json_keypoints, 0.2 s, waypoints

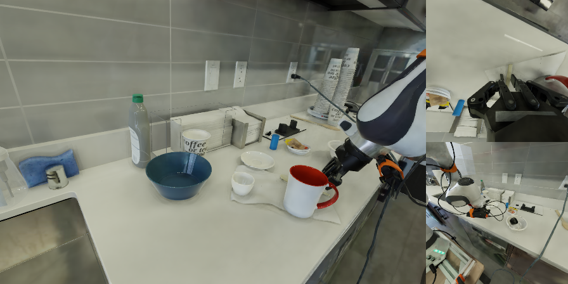R 382 -92 16, 38 11 -92, -33 94 -2, 26. Camera 218 497 378, 67 -61 -43, -64 -76 8
{"arm": {"points": [336.4, -106.0, 125.8, 389.5, -114.0, 16.1, 374.2, -70.7, 15.1]}}

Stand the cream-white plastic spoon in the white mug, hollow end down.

{"arm": {"points": [336.4, -105.8, 126.4, 384.0, -101.2, 15.9, 377.3, -82.2, 15.6]}}
